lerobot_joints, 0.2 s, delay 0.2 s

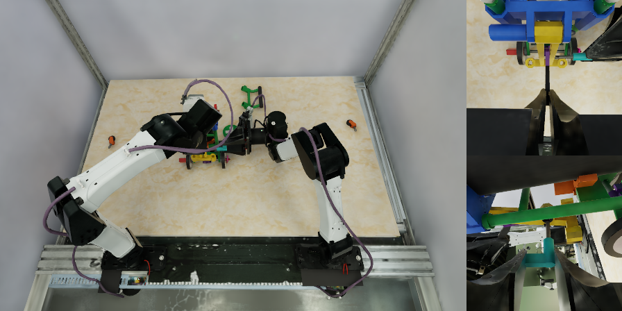R joints 23 126 62 63 -70 98, 339 18 137, -4 100 0, -19 -1 -98, 32. L joints -48 89 89 -62 -29 -41, 287 89 225, 64 1 -77, 2 -100 0, 5. Camera -158 -46 946, 49 4 -87, 1 -100 -4
{"right_j1.pos": 23.5, "right_j2.pos": 126.4, "right_j3.pos": 61.6, "right_j4.pos": 62.5, "right_j5.pos": -70.1, "right_j6.pos": 97.8, "right_grip.pos": 36, "left_j1.pos": -47.7, "left_j2.pos": 88.6, "left_j3.pos": 89.2, "left_j4.pos": -61.5, "left_j5.pos": -28.9, "left_j6.pos": -41.1, "left_grip.pos": 6}

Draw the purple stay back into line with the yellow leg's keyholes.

{"right_j1.pos": 23.5, "right_j2.pos": 126.4, "right_j3.pos": 61.4, "right_j4.pos": 62.7, "right_j5.pos": -69.2, "right_j6.pos": 98.0, "right_grip.pos": 22, "left_j1.pos": -47.7, "left_j2.pos": 88.6, "left_j3.pos": 89.2, "left_j4.pos": -61.6, "left_j5.pos": -28.9, "left_j6.pos": -41.1, "left_grip.pos": 0}
